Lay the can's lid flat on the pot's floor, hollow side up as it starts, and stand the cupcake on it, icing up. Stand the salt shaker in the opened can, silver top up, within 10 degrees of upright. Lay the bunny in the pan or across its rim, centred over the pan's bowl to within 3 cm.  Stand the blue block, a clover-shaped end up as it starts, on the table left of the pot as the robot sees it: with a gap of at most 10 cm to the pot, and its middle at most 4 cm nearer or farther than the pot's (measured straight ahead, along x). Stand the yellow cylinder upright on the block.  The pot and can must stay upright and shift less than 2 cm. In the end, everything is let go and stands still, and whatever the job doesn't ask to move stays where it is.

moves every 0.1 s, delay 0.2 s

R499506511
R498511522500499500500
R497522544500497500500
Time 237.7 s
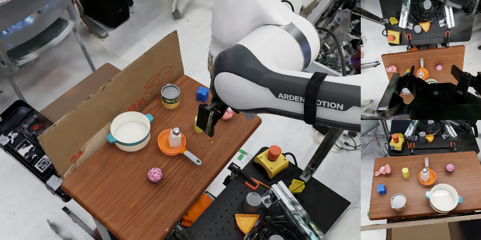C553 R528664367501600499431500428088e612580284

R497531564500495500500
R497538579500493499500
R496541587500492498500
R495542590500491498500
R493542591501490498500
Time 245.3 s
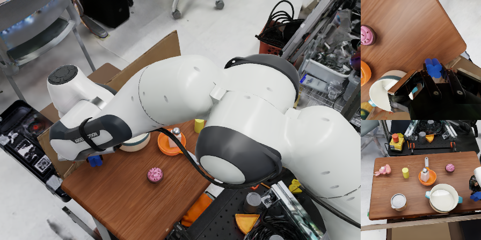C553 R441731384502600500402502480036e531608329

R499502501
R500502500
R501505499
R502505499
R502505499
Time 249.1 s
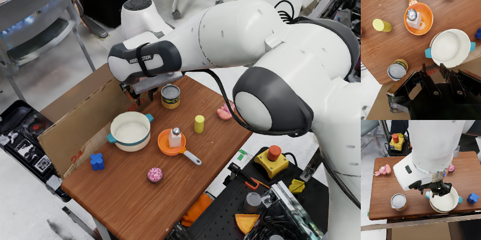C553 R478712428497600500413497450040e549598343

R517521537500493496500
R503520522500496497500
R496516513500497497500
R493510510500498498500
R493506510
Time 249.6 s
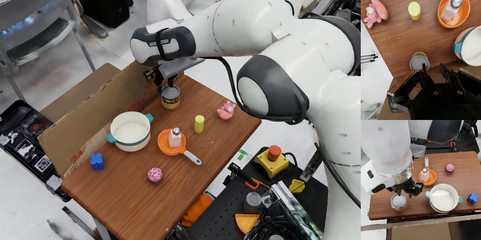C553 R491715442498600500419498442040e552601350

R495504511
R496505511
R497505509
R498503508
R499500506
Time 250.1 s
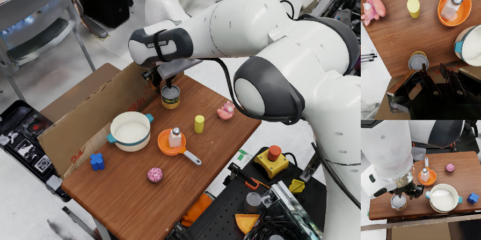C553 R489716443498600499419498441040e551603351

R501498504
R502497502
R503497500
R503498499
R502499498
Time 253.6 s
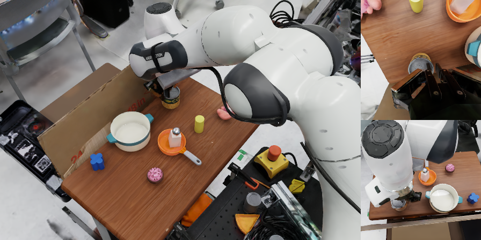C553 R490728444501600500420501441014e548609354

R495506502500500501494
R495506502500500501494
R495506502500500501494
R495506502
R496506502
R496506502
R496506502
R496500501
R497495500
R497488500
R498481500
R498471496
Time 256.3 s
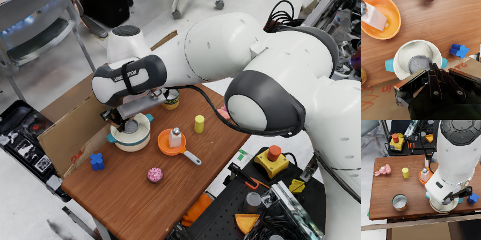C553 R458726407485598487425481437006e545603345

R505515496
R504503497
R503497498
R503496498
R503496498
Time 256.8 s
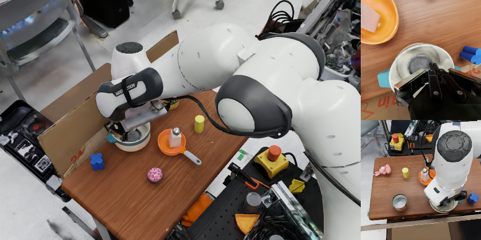C553 R458736406485598488423481439006e542608347

R504497498
R504497498
R504497498
R503497498
R502498499
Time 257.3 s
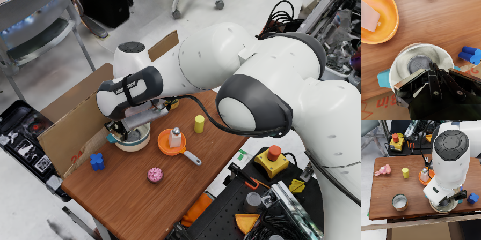C553 R458736406484598487424479438006e543607347

R501497499
R500497500
R499498501
R499498501
hold
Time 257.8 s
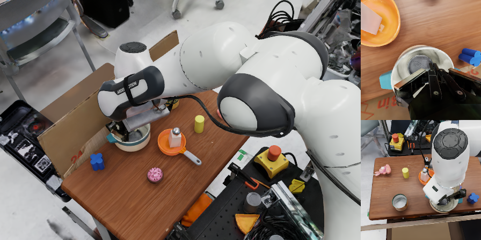C553 R459736406484598487424479438006e543607347

hold
hold
hold
R499500500500500500514
R499500500500500500514
R500500500500500500514
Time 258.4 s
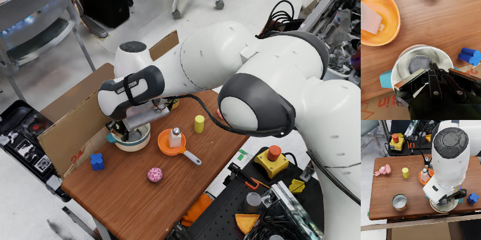C553 R459735406484598487424479438006e543607347

R499500500500500500505
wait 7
R503489498
R507478496
R519458495500503499500
R533443494501507498500
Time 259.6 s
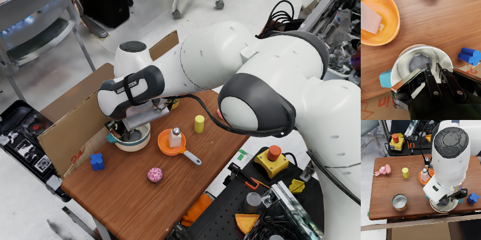C553 R459735406483598487425479438020e544605346

R553442494503515496540
R569447494505522495540
R584463491506528493540
R591475488508531493540
R586488486508527494540
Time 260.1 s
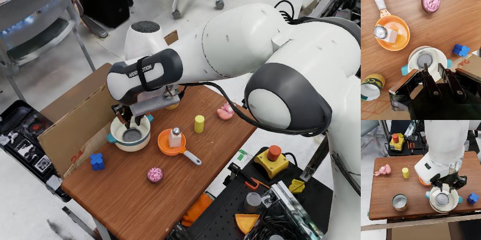C553 R470717407483598492416481449035e553594339

R579495485508523495540
R559503486506516496531
R542508489504511498522
R523507493503506499514
R511505497503503499505
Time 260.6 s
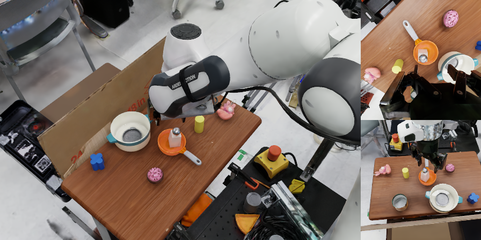C553 R498713405488599503404489476079e567582328

R505501499503502499500
R502499501503501499500
R502498501
R503498501
R502499501
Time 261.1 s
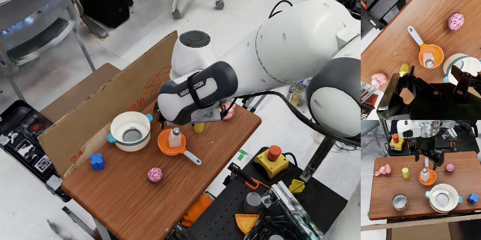C553 R501715404488599505403490479088e569581327

hold
hold
hold
hold
hold
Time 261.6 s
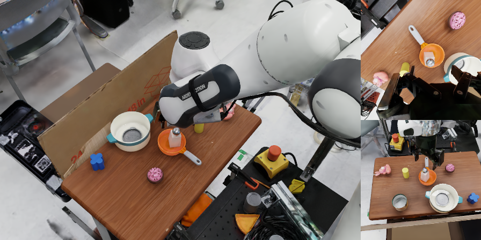C553 R502715404489599507403491479088e569581326

R497513504
R493526508499500500500
R494537505
R495544502
R495536502
R494524502
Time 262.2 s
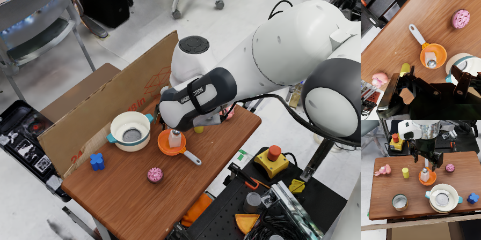C553 R502719404490599508402492480088e567582328

R494513502498499502460
R494506503498499502460
R494504503498499502460
R494504503498499502460
R495504504498499501460
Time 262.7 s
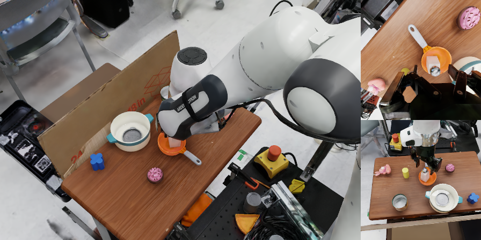C553 R502725404491599507402492480072e563585331

R496504504499499501460
R498504502499499500460
R499503501499500500461
R500501499499500500470
R501501498499500499472
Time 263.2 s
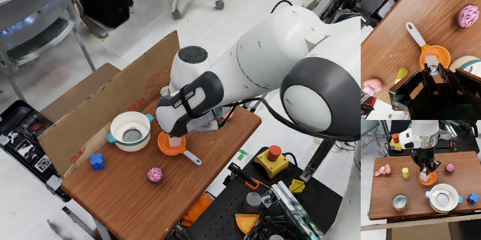C553 R501726405489599506403490479029e562585332

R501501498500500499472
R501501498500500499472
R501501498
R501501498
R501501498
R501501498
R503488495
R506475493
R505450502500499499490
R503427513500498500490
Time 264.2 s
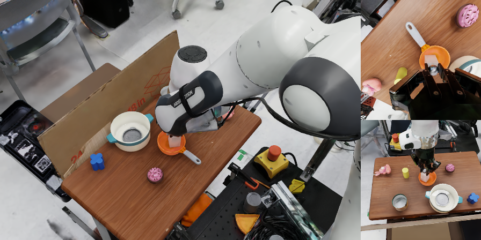C553 R500726405489599505403490479028e563585332

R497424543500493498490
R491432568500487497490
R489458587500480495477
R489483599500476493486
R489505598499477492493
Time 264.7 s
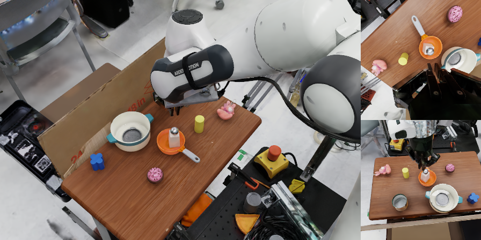C553 R499705414491600502405492471010e567583330

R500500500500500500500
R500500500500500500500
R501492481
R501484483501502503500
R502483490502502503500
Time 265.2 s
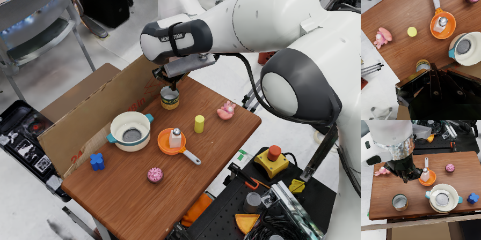C553 R498705433497600499410497456000e559591341

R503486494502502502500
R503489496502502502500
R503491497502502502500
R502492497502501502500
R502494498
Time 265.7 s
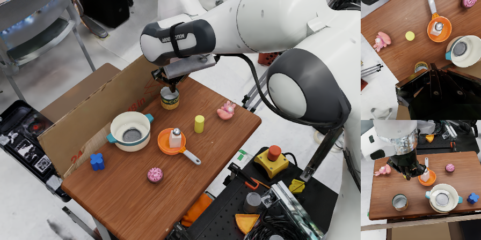C553 R498703430496600499410496457000e561589339

R501496499
hold
hold
R499502502
R498502502
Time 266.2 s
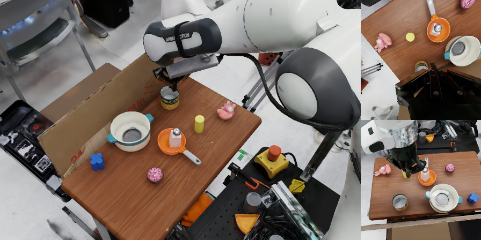C553 R498701429494600500410495457000e563587337

R499502502
R499502502
R499502502
R499502502
R500504491501502500540
R502506480501505501540
R506511457502513503540
R510512436503519505540
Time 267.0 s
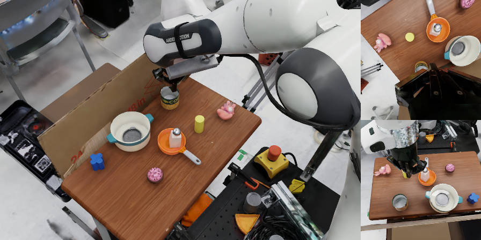C553 R498702429494600501409495458006e563587336

R513513426504522506540
R516512424504521506540
R516512439503516505540
R515512456502511504540
R513506475501506503533
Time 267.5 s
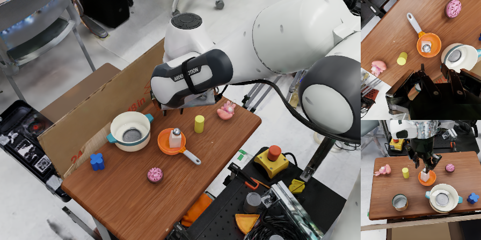C553 R498709410489599507402491480050e568582328

R510501489500503501525
R507497496500502501516
R504495499500501501507
R504495499
R504496499
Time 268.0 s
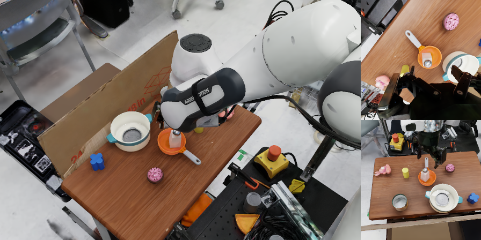C553 R501713401487599508402489486088e571580324

R504496499
R504497499
R503498500
hold
hold
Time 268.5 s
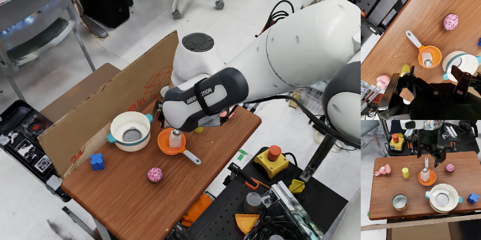C553 R502712401487599509402488487088e572579323

hold
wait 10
R497510505499499499500
R494520510
R492533514498498497500
R490543517498498497500
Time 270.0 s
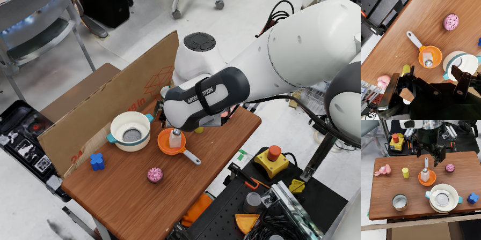C553 R502712401487599508402488487088e572580324

R492543513499498498500
R494540508
R495527506
R495514505
R494504506
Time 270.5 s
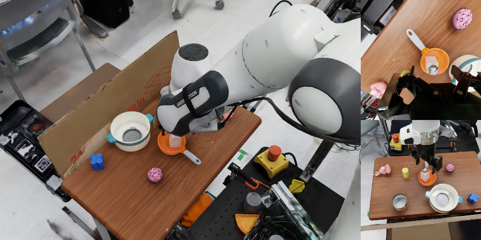C553 R502725403490599505401491486088e564584330

R494500506
R494500505502499501460
R495500504501499501460
R496501503501500500460
R497502503501500500460
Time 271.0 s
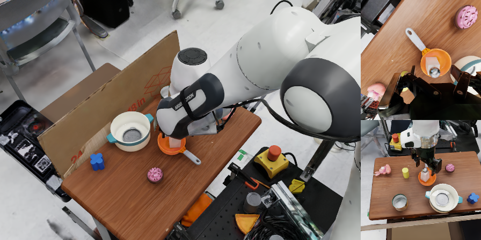C553 R501727403490599505402491485081e562585332

R499502502501500500460
R499502501500500500460
R500501500500500500460
R500500500500500500461
R501499500500500500470
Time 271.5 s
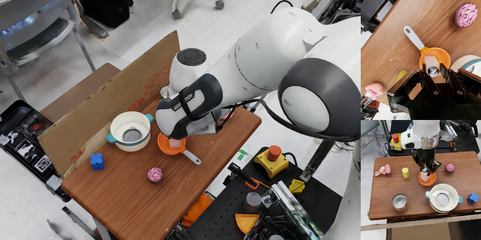C553 R500727404489599506402490485035e562586332

R501499500500500500471
R501499500500500500471
R500499500500500500471
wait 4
R503486497
R505474495
R504451506500498499490
R503432517499495498490
R499432544498488495490
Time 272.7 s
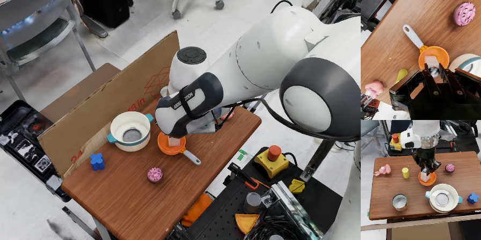C553 R500725405488599506402490485029e562585332

R494440566498482493490
R493462583498476491490
R491484593498473490490
R489507591498475489490
R487522586497478489490
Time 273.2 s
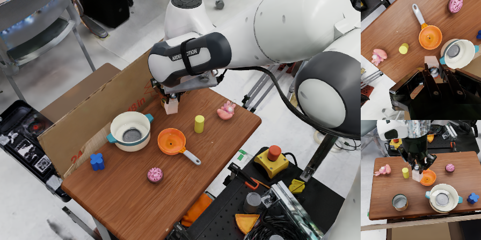C553 R498701422490599503406492467029e566585333

R488531563498484491490
R489533544498488493490
R492524524499493495490
R495511512499495496490
R498501506500497497490
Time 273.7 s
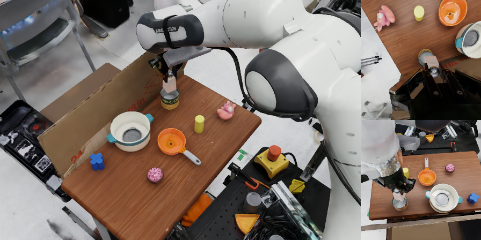C553 R495708446497600500415498447029e555599350

R501496503500498497490
R503495501500499497490
R504497500500499497490
R503499500
hold
